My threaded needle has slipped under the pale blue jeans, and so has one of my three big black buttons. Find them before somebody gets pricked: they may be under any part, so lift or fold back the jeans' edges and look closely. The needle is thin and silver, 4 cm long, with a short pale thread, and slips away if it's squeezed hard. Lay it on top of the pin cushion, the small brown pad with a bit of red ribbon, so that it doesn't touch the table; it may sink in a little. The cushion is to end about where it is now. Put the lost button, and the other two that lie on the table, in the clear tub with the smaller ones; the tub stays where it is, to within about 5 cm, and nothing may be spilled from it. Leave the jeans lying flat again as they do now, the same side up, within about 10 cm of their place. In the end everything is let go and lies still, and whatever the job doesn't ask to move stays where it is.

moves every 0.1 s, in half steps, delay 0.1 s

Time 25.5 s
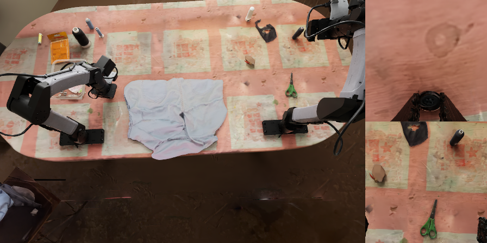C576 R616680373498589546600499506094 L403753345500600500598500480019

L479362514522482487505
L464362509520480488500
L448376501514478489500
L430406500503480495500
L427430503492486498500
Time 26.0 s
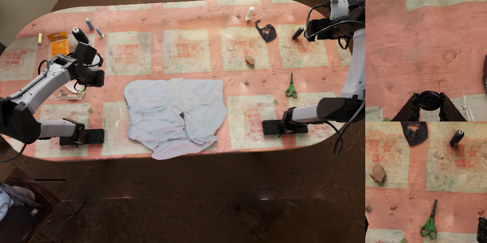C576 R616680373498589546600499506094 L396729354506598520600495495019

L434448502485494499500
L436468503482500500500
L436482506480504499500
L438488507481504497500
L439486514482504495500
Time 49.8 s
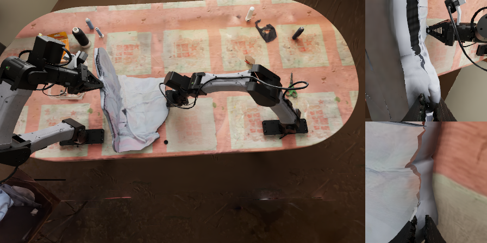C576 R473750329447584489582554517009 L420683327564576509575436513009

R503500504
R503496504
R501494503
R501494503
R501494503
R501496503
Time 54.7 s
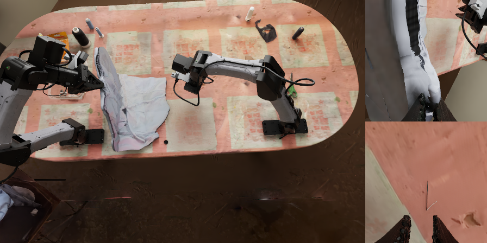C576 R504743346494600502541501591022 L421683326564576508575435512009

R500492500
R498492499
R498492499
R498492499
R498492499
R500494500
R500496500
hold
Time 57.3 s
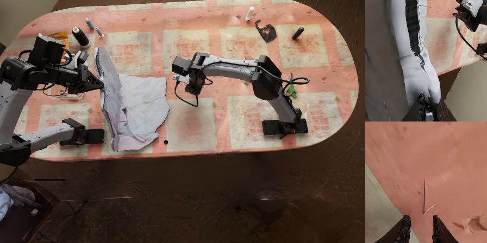C576 R506749346499600499541501591022 L421683326564576508575435512009

R495552506496500494500
R495552506496500494500
R492540507
R487528507
R487524507
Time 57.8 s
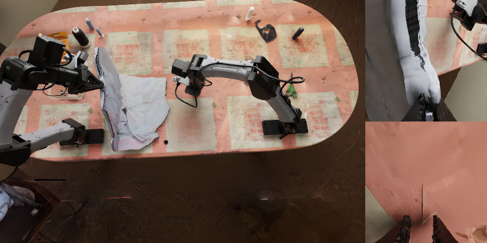C576 R507753346502600498541501591022 L421683326564576508575435512009

R487524507
R487524507
R487524507
R488520505
R491512504
R495512502
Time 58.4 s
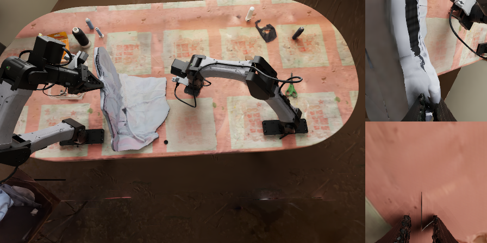C576 R506754346502600498541501591022 L421683326564576508575435512009

R497512501
R498512499
R500512500
R500512500
R500512500
R500512500
R500512500
R500512500
R500512500
R500512500
R501510498500500500495
R501508498500500500495
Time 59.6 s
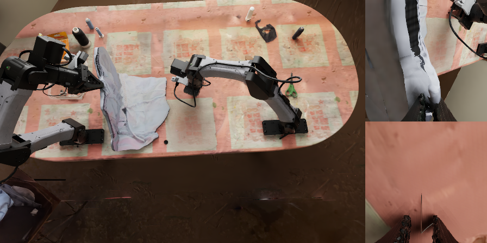C576 R506754347501600498541501591021 L421683326564576508575435512009

R503508499499500497495
R504508497499500497495
R504508497499500497495
R506508496499500497495
R506508496499500497495
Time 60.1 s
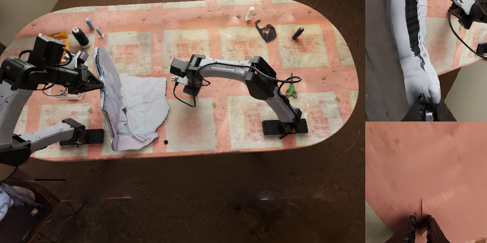C576 R505754347500600498541501591012 L421683326564576508575435512009

R508508497499500497495
R509508496500500496495
R511508496
R513508497
R513508497
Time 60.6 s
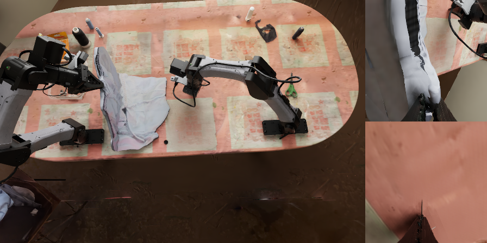C576 R504754347499600498541502591001 L421683326564576508575435512009

R510484498503500499500
R510462498504500505500
R510440498507500508500
R507420499509500513500
R504420500508500511500
R497422501507500513500
R492424503506500514500
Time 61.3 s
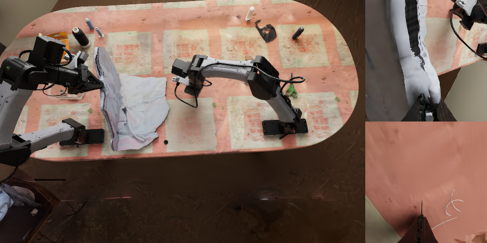C576 R506754347500600499541501591001 L421683326564576508575435512009

R493426501504500513500
R493426501504500513500
R493426501504500513500
R493430501505500512500
R496444498504500509500
R499464497
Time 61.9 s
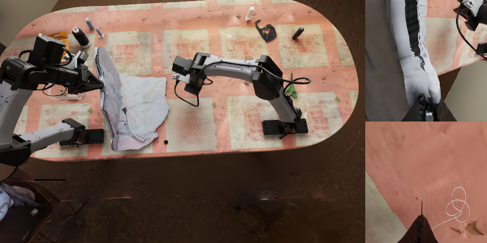C576 R505746347495600502541501591001 L421683326564576508575435512009

R501484498
hold
hold
hold
R496500500
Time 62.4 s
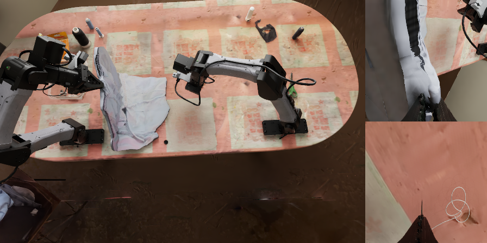C576 R506744347494600502541501591001 L421683326564576508575435512009

R496500503
R496500503
R496500503
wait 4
R526500515500508500500
R553498529500516500500
R576496541500522500500
R555492537503518504500
R548490538505520507500
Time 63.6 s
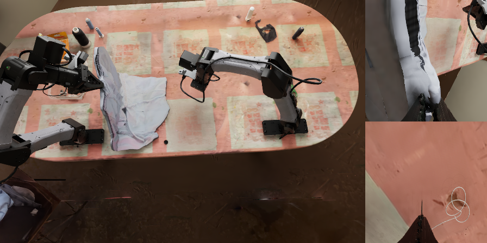C576 R514744351497600501547501588001 L421683326564576508575435512009

R551494537505520507500
R566496538504522506500
R548498533504518506500
R550496539505520507500
R553498538505520507500
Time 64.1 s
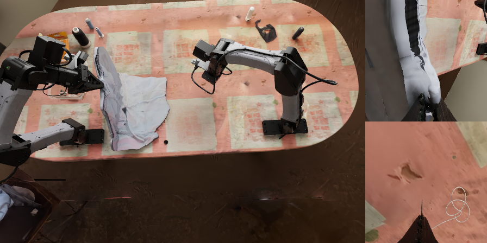C576 R526741358496600503558500581001 L421683326564576508575435512009

R567498541504522505500
R548498533504518505500
R549498536504518505500
R556500535504520505500
R570500538504522505500
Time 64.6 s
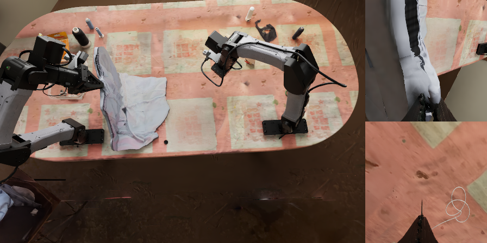C576 R538740364496600505568500573001 L421683326564576508575435512009

R553500533504518505500
R552498535504518505500
R554500534504518505500
R569500537504520505500
R554500530504516505500
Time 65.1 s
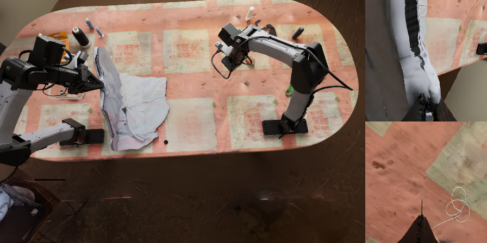C576 R551738372496600506579499562001 L421683326564576508575435512009

R552500531504514505500
R555502533504514505500
R569502537504516505500
R554502530504512505500
R550502530504512505500
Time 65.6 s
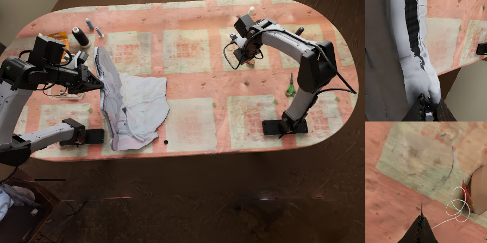C576 R563737379496600508586499551001 L421683326564576508575435512009

R552504531504514505500
R562504536504518505500
R566518538499518502500
R553530533496512500500
R534538526493506501500
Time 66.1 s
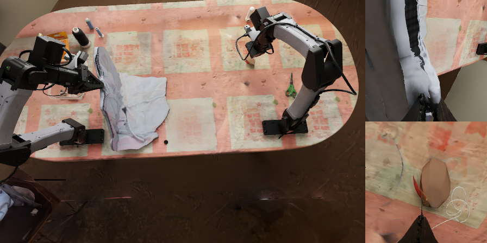C576 R575736385497600509592499538001 L421683326564576508575435512009

R515550519489500499500
R504556511487498498500
R496552507487496498500
R496546507489498499500
R495540509493498501500
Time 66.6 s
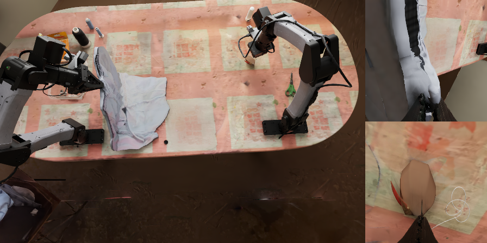C576 R579742387500600504593499536001 L421683326564576508575435512009

R495536504493498501500
R495536504493498501500
R495538504493498501500
R495540504493498501500
R496536503493498501500
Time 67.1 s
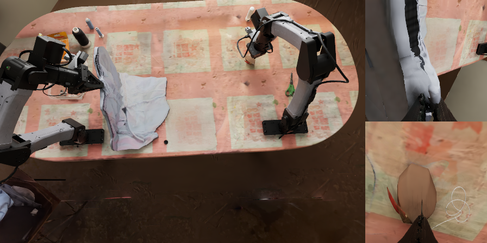C576 R579745387501600501593499536001 L421683326564576508575435512009

R495530504
R495526504
R495524504
R496524503
R496524503
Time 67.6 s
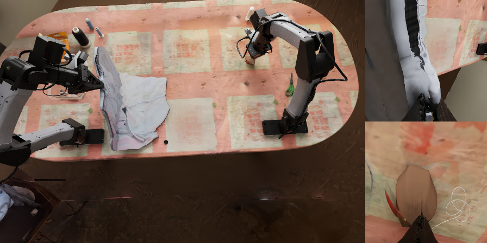C576 R579747387501600499593499536001 L421683326564576508575435512009

R495520504
R497512505
R498506504
hold
hold
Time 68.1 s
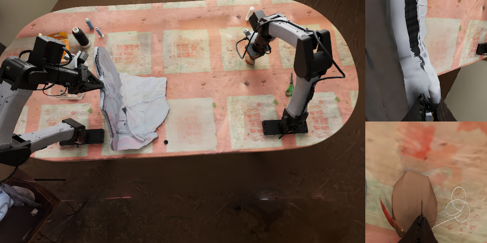C576 R579749388501600498593500537001 L421683326564576508575435512009

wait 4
R497500496
R494500495
R494500495
R494500495
R496500495
R496500495
R497500496
R497500496
R497500496
R497500496
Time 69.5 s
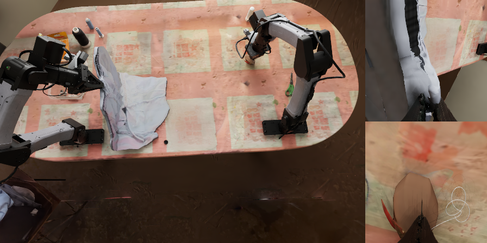C576 R579749388500600498593500537001 L421683326564576508575435512009

R497500496
hold
hold
hold
hold
R501500498500500500515
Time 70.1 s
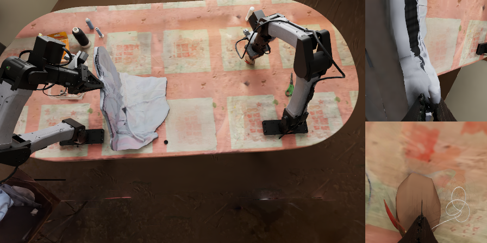C576 R578749388500600498593500536001 L421683326564576508575435512009

R501500498500500500515
R501500498500500500510
hold
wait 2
R501466498510500503500
R500432500519500507500
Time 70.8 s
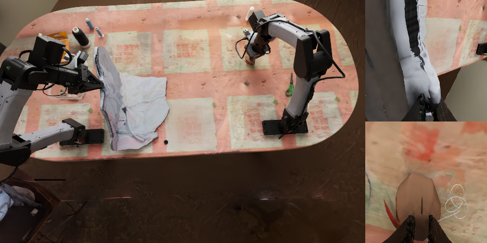C576 R578749388501600498593500536015 L421683326564576508575435512009

R475406487525500513500
R449388481528502519500
R428418465517502520500
R421456453503504517500
R424486446492508516500
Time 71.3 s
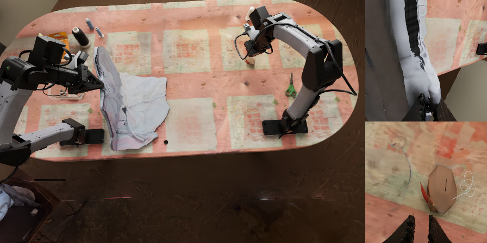C576 R570735385492599511593503538015 L421683326564576508575435512009

R452494458492508512500
R454490459492510512500
R447486459494510512500
R431482451493508514500
R447482459495506513500
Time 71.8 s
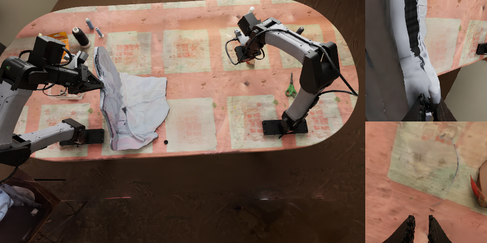C576 R557736376486599506593511535015 L421683326564576508575435512009

R447482462495508513500
R445480463495510513500
R429478459496508516500
R442478468499506515500
R440478472498508517500
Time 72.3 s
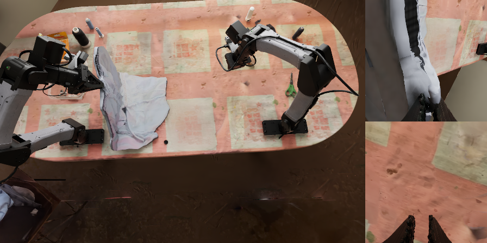C576 R544736366481598500593518533015 L421683326564576508575435512009

R435478474500510518500
R420476468499508520500
R433478477502506519500
R431478481499506520500
R426478482499508520500
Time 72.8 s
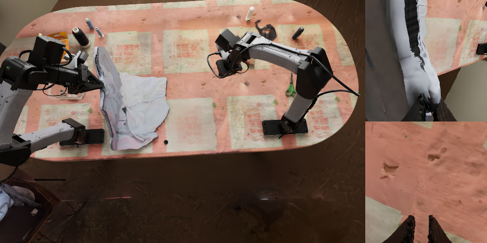C576 R534735358476597496592524529015 L421683326564576508575435512009

R413478473498508521500
R424480482501506521500
R421482484501506521500
R417484487499508520500
R405484479498508521500
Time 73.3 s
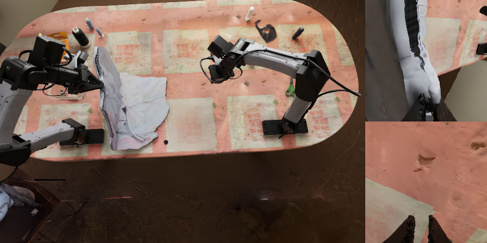C576 R524734351470595495591531526015 L421683326564576508575435512009

R418484485499506520500
R418482485498506521500
R413480485498508521500
R400480476497508523500
R417480482498506521500
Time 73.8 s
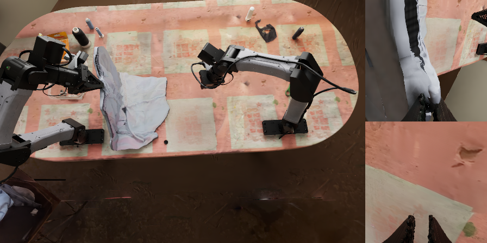C576 R511734343463593492590538522015 L421683326564576508575435512009

R416480484498506521500
R412480484497508523500
R397482477496508525500
R413482481498504521500
R412490484498504521500
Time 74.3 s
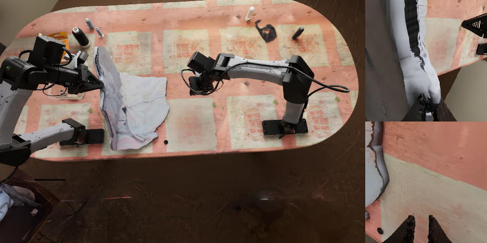C576 R498734335457590489588544519015 L421683326564576508575435512009

R411494490499506520500
R405498488501506521500
R418496490500504518500
R429498498503502517500
R436498510503502515500
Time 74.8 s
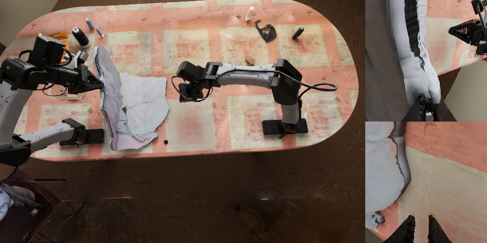C576 R488738330454588487586548516015 L421683326564576508575435512009

R442500513504502513500
R446502509504502513500
R452498507505500512500
R453496508507500513500
R454494510507500513500
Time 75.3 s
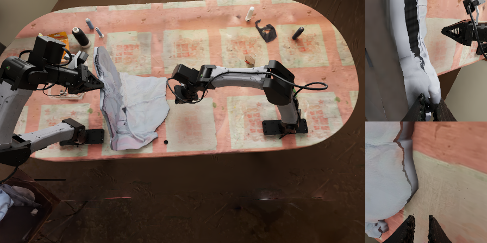C576 R484741330453587487586549515015 L421683326564576508575435512009

R456496511507502513500
R455496513505502512500
R458494512507502513500
R461490514507500513500
R467486512507500513500
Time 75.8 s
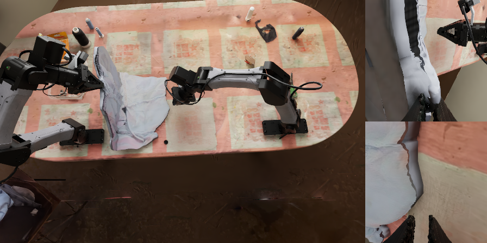C576 R481743329452587487586549515015 L421683326564576508575435512009

R469486513505500512500
R470486514505500512500
R470488514506500510500
R476490512506502510500
R484492510504502506500
